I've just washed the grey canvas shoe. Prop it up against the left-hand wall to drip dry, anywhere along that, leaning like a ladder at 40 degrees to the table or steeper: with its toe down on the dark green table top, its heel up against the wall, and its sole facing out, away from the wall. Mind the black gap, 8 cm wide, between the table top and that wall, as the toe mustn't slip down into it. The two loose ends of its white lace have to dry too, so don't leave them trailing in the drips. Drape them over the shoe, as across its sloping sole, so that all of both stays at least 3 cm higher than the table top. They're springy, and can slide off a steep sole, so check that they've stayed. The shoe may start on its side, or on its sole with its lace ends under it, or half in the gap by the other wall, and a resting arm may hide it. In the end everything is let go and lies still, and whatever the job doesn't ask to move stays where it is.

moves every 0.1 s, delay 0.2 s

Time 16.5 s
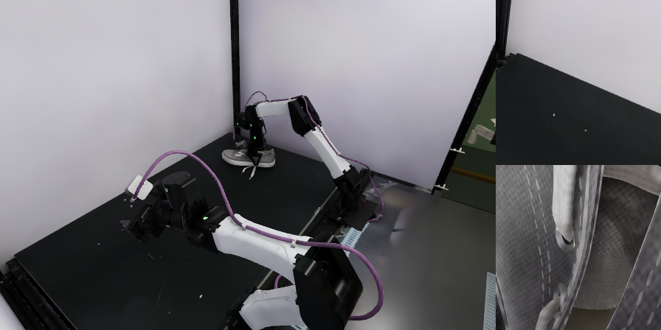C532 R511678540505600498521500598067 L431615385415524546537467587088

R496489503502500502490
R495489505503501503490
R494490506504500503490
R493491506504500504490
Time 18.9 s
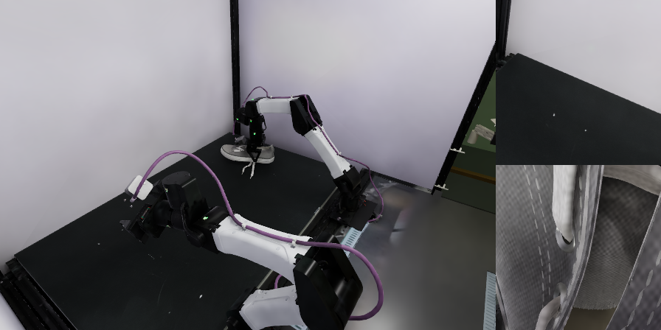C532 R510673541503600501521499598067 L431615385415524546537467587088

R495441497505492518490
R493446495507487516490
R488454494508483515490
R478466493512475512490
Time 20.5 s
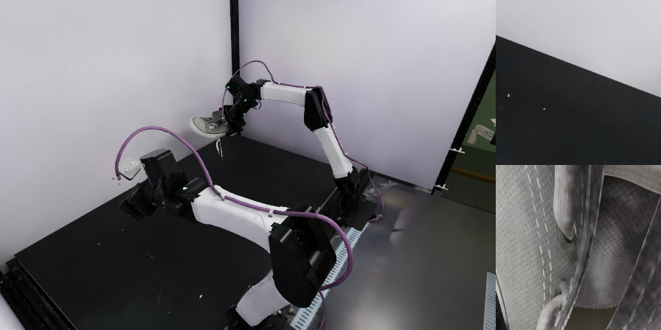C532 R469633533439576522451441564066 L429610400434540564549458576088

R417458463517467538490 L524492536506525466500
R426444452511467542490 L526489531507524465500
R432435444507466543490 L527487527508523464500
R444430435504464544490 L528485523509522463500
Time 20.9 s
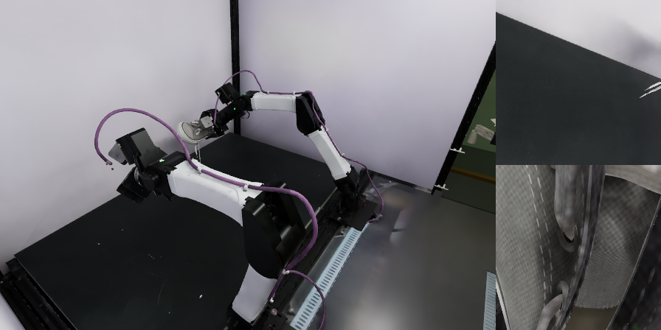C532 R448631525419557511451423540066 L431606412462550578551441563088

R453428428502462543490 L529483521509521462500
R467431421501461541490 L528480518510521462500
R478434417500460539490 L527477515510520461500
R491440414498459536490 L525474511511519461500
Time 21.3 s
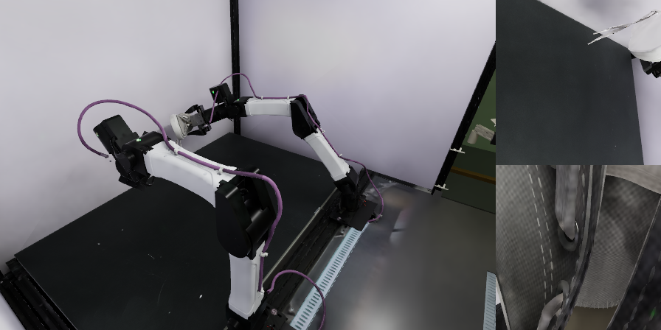C532 R434616509405528486469409527066 L435602420493551586542423549088

R501444413496459533490 L524471508511518460500
R512452414494458527490 L522470505511516461500
R520459415493458522490 L520469503511515461500
R529469419495459517490 L518471500510513465500
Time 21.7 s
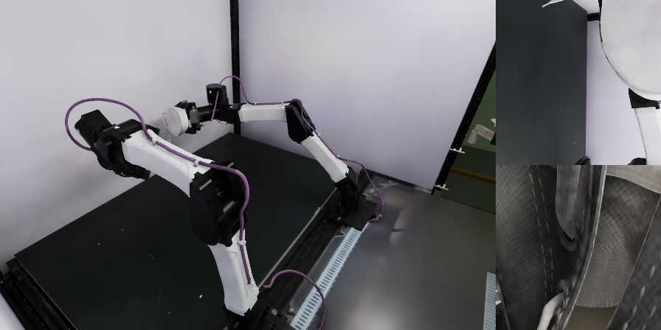C532 R430602489410502456486404523066 L437596425517542589526411537088

R534479424497461513490 L515472498509511468500
R533490437499467508490 L513479496507508476500
R529498450500473505490 L512484495505506482500
R518504470500483502490 L510488495504504487500
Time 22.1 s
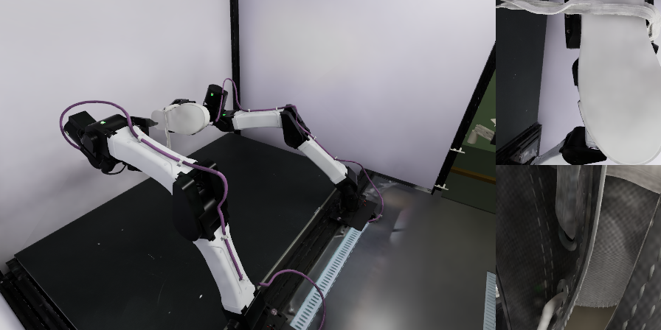C532 R437590462439484423494403525066 L439589427538526589502404527088

R508507486499491500490 L507490495503503490500
R500509496498497499490 L505491496503502492500
R495510500497500498490 L505492496503502493500
R492511501496501497490 L504493497502502494500
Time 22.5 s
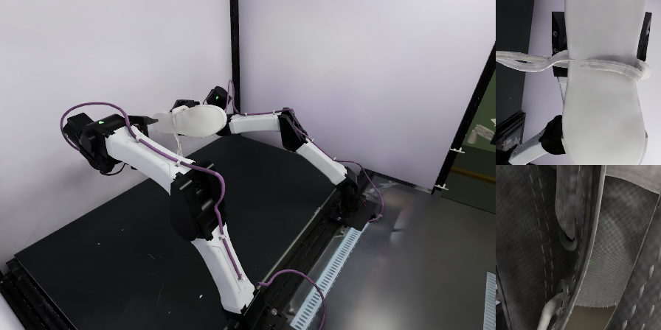C532 R445588452455484412494402521066 L440588427542522588496403526088

R490512502496502497490 L503495498501502496500
R490511502496502497490 L502497499
R492507501496502498490
R495500501497502499490 L501502499
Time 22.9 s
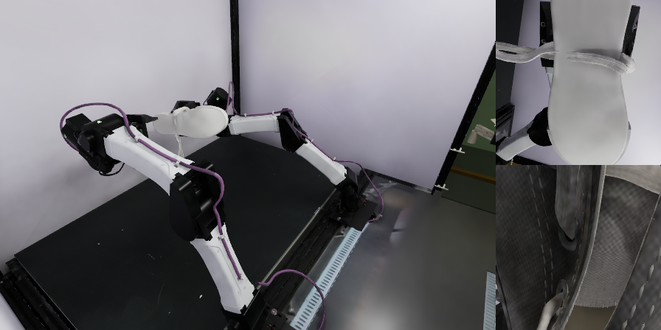C532 R445589452457484411494402521066 L441585426544517588490403524088

R498494500498502501490
R499492499499502502490 L499502500
R500493499 L499502501
R501494499
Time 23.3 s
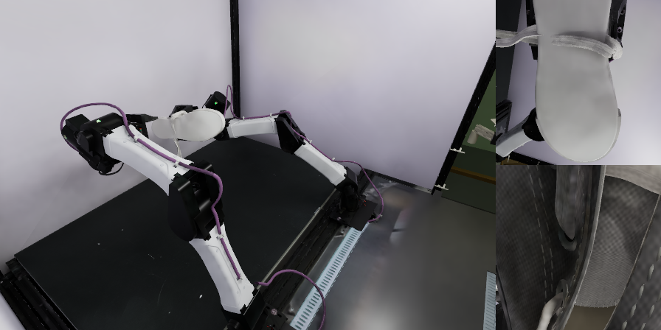C532 R443592452456483412491403523066 L442585426545517588489404524088

R501495500
R502495500
R502496500
R502496500
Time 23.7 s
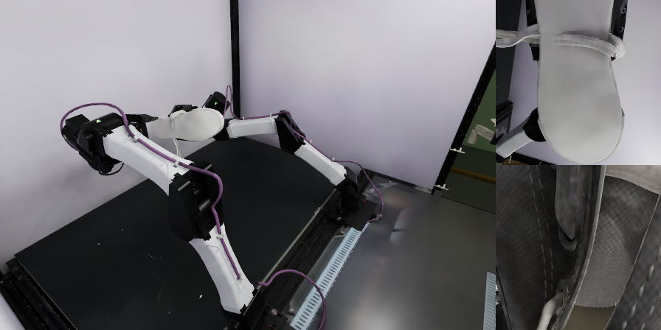C532 R443591452455482412491403524066 L442585426545517588490403524088

R502496500
R502496500
R502496500
R502496500
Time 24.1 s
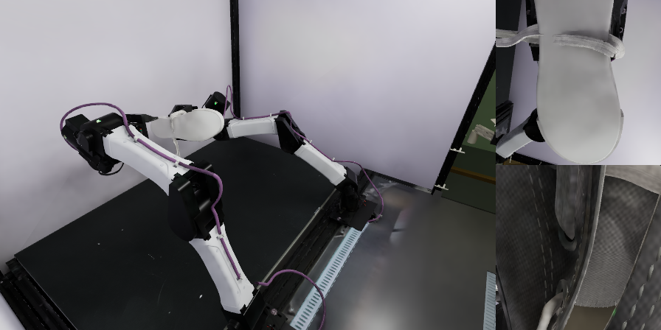C532 R443591452455482412492403524066 L442585426545517588490403524088

R502496500
R502496500
R502496500
R502496500
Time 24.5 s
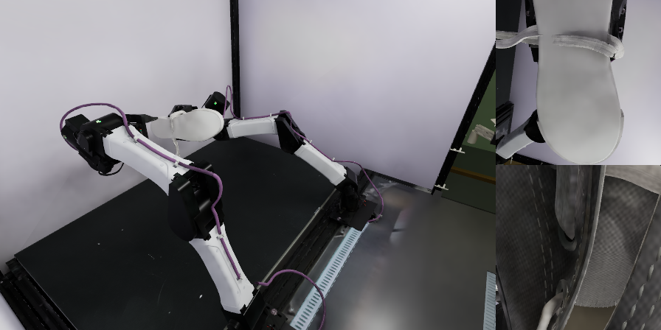C532 R443592452455482413492403524066 L441585426545517588491403523088

R502496500
R502497500
R502497500
R502498500
R502498500
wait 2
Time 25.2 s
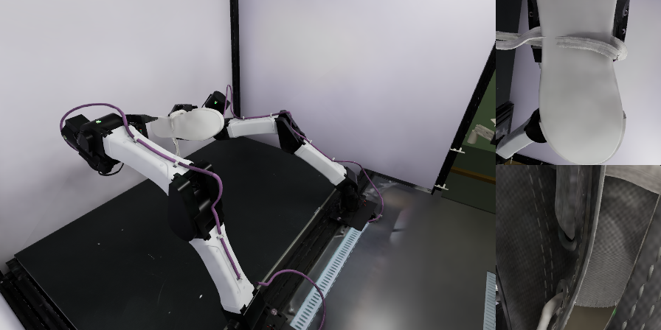C532 R443591452455482412492403524066 L441585426545517588490403524088

hold
R499503501
R499504500
R499504500
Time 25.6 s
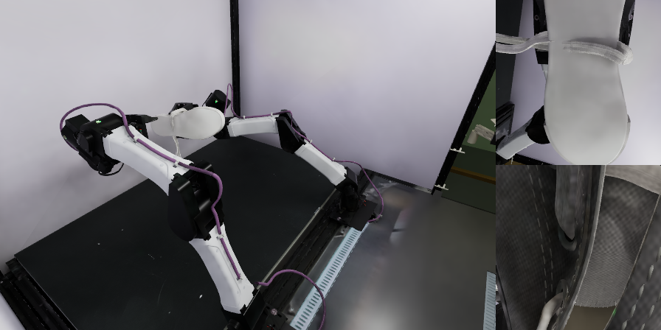C532 R443590452455482412493403523066 L441586426545517588491403524088

R499504501 L502501505
R499503500 L504502511
R499503500 L508503522499499499500
R499503500 L514496528
R499503500 L515487525502500504500
R499503500 L511482522504499506500
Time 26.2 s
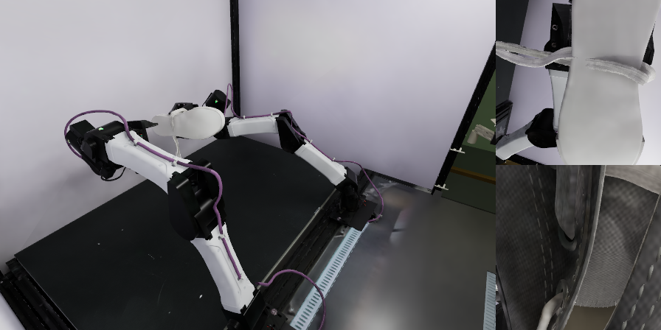C532 R443590452455482412493403523066 L440591429545518587485405527088

R499503500 L506484519504498505500
R499503500 L506489517502498504500
R499503500 L507489515502499504500
R499503501 L507487512503499504500
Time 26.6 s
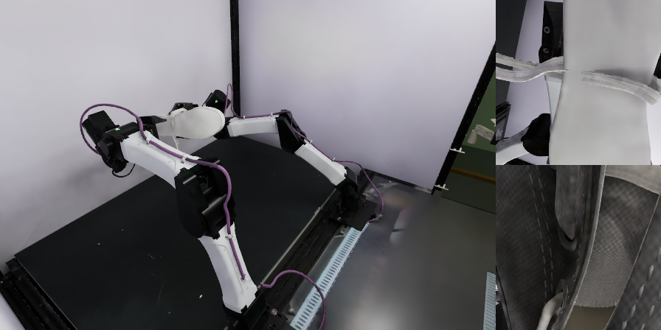C532 R443590452455482412493403523066 L445592437546519587485405529088

R499503500 L505488508503499504500
R499503500 L505490507503499503500
R499503500 L506489507503499504500
R499503501 L508489507503499504500
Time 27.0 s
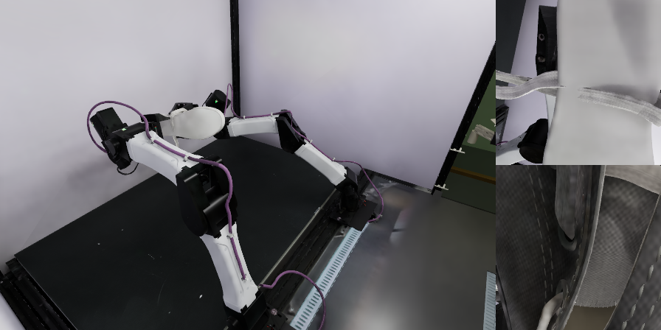C532 R443590452455482412493403523066 L446592441545519587484405529088

R499503500 L508488507503500504500
R499503500 L507486504503500504500
R499503501 L505485501504500505500
R500502501 L504485500504499505500
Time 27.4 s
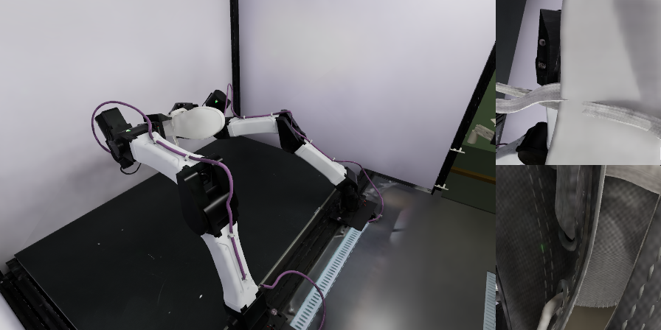C532 R443590452455482412493403523067 L447593444545519587484406529088

R500502500 L504485499504499505500
R500502500 L504486499503500504500
R499502500 L505486498503500504500
R499502500 L505486498503500504500
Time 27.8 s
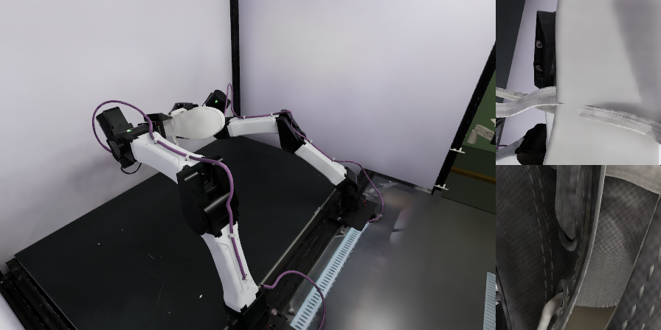C532 R443590452455482412493403523067 L447593444545519587484406529088

R499502500 L504487499503500504500
R499502500 L503490499502500503500
R499502501 L500496500
R499502500 L498500501
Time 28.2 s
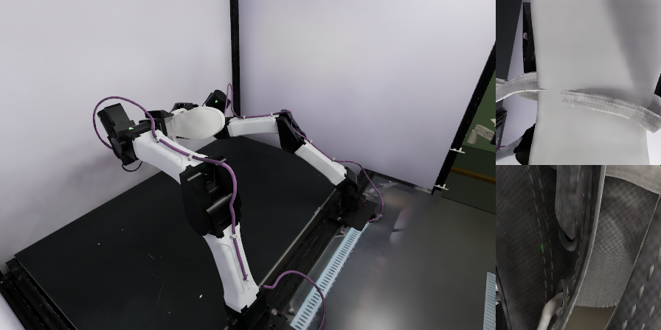C532 R443590452455482412493403523067 L448590443544518588487405527088

L498501501
R499502500 L498501501
R499502500 L498503501
L498504501
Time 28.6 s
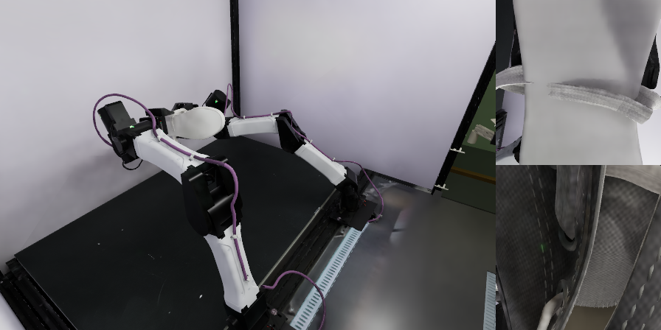C532 R443590452455482412493403523067 L448589443544518588488404526088

R499502501 L498505501
L498505501
L498505501
L498505501
L501506507
L505505512
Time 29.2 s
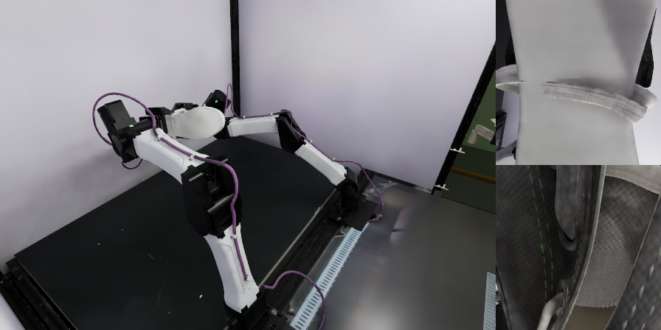C532 R443590452455482412493403523067 L448588443544518588488404526088

L508504517
L509503518
L507504517
R501498499 L503506514
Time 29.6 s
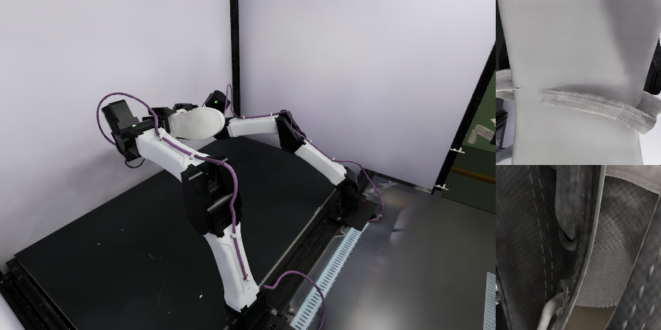C532 R443590452455482412493403523067 L450589446544519588488404527088

R501498500 L502507513
R501498500 L502509512
L502510512
R501498499 L502510511
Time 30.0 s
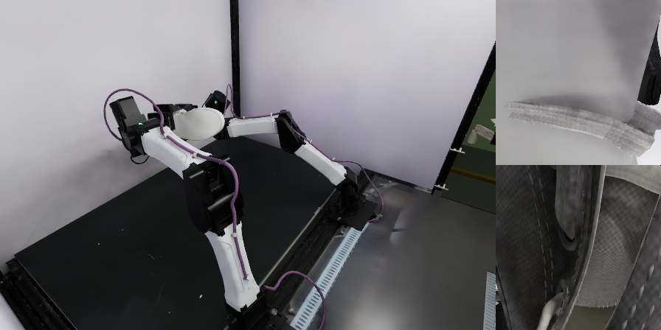C532 R443591452455482412492403523067 L452588450545519588490404526088

R501498499 L502509509
L500509507
L500508505
L499508504
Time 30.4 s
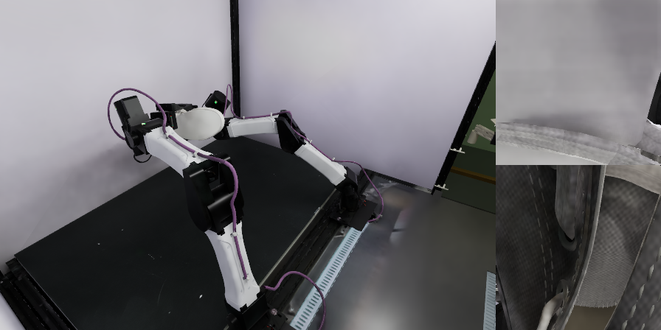C532 R443591452455482412492403523067 L453589452544519588489404526088

L500508503
L500508503
L500508503
L500507502
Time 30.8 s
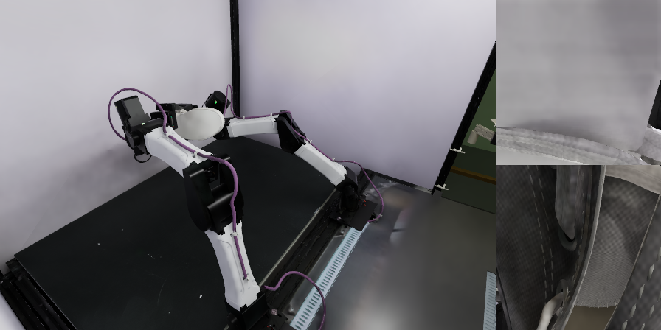C532 R443591452455482412492403523067 L453589453544519588489404526088

L500503501
hold
hold
hold
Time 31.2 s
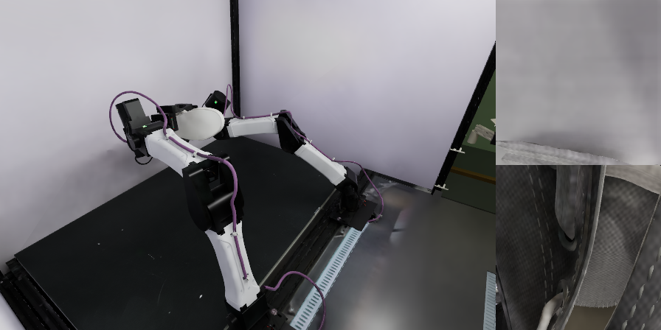C532 R443591452455482412492403523067 L453591453544519588488404526088

L500501500500500500460
L500501500500500500460
R500498500 L500501499499500499460
R500498500 L500501499499500499460
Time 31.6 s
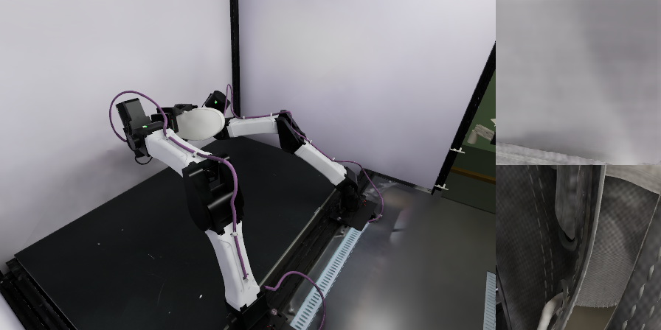C532 R443591452456483412492403523067 L453590453544518588488404526077

R500498500 L500501499499500499460
hold
hold
R500498500
R500498500
R500498500
R500498500
hold
R500498500
R501498500
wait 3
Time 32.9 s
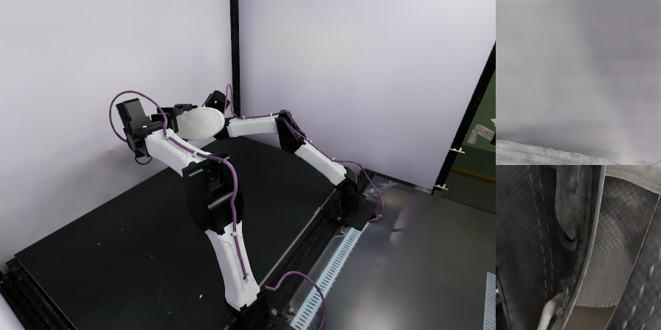C532 R443591452455483412491403523067 L453590453544518588489404525077

hold
R500498500500501501522
R501498500500500501522
R504500508500500501521
R507503515 L501495501503500502490
R513506528499499498500 L500495501503500502490
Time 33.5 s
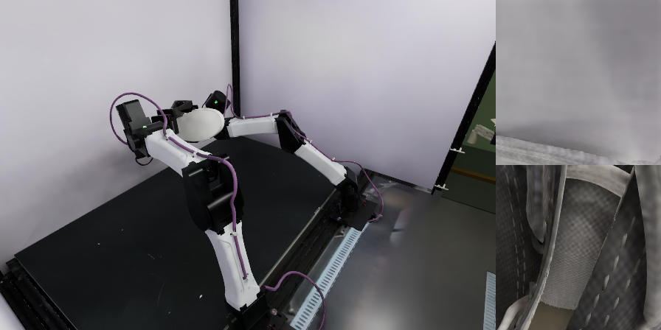C532 R443590452455482412493403523087 L453592453544520588486405528077

R517508539498499496500 L500495501503500502490
R515509539498499495500 L498496500502500502490
R511515547497500491500 L494499498
R506518553495501487500 L490502496499496501490
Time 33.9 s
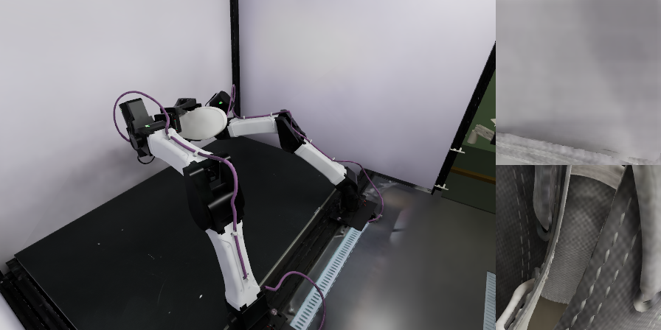C532 R446589454457481412495403524087 L455591454547518587487405527077

R503517549495501486500 L491501497500497501490
R499526541494499482500 L498497500502500503490
R494535527493497478500 L506494503504502503490
R491541520492495476500 L508492503504503503490
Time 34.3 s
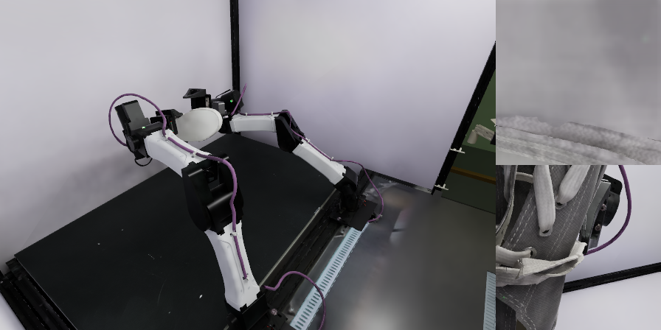C532 R451585467455479414500403524088 L452592453543520588484406529076

R488543520492496475500 L507491502505503503490
R488541520494496477500 L507490502505503504490
R488540521494498477500 L506491502504503503490
R489539520495498477500 L506492501503503502490
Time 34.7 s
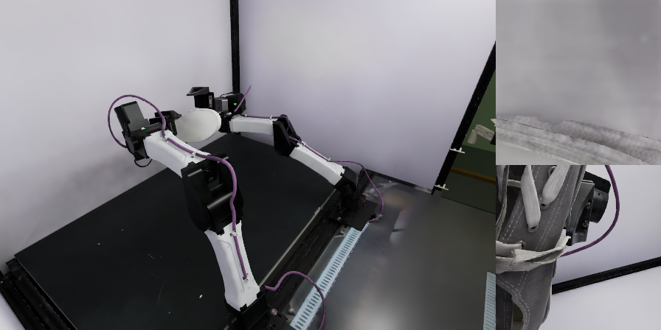C532 R454585473455477414496404528088 L451593453542520588484406529076

R487541519495498476500 L504493499503502502490
R487541518495498477500 L502493499502502501490
R487542517496498478500 L502494498
R486542515497498479500 L502495498
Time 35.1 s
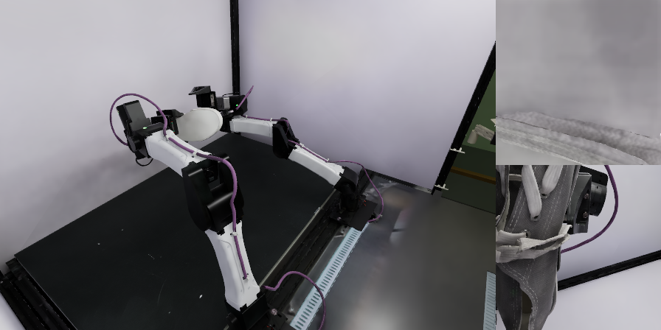C532 R455586476454476414493405530088 L452593454543520588486405528076

R485541513497498480500 L501496498
R484540511498498481500 L501496499
R484539510498498481500 L500496499
R483540510498498481500 L500497499
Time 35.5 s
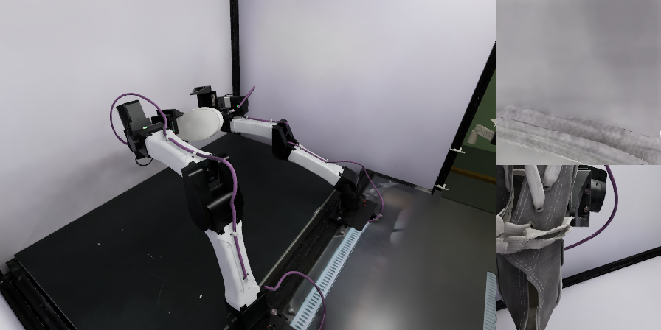C532 R456586478454476415490406532088 L453592454544519588486405527076

R482540511497498480500 L500498499
R483538511497498481500
R487528509497499485500
R493512505499499491500
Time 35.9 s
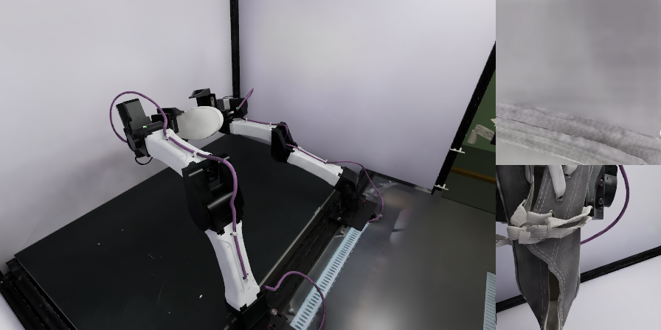C532 R455589478454478414487406531088 L453591454545518588488404526076

R499499501500499497500
R502492498
R502493498
R501496499
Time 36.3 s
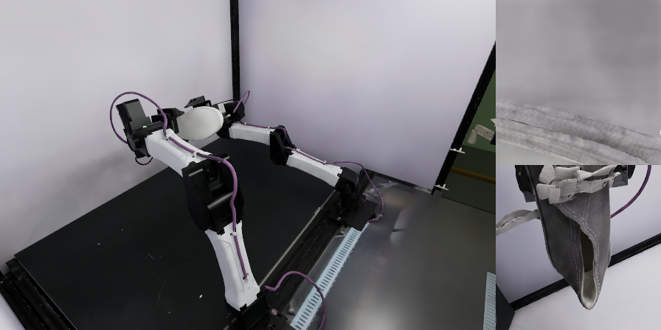C532 R451598481452483414473410533088 L453591453545519587487405527076

R500497499
R501497499
R501497499
R501497499
R501497499
R501497499
R501498499 L493507499497495500490
R501498499 L486514498493490499490
R500498500 L474528493485482497490
R500498500 L465541488478474496490
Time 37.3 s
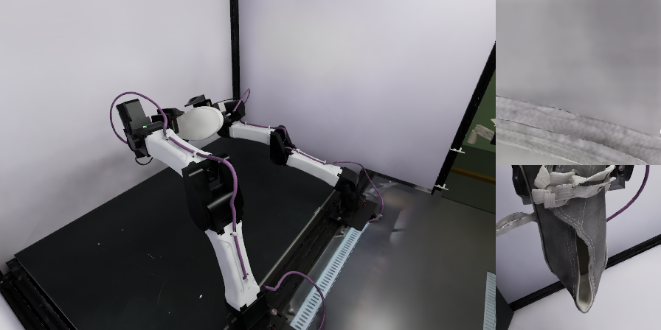C532 R451597481452483414473410533088 L453591453545519587487405527076

L457553477471468495490
L454561468467465495490
L457565457464464495490
L460568450463465495490
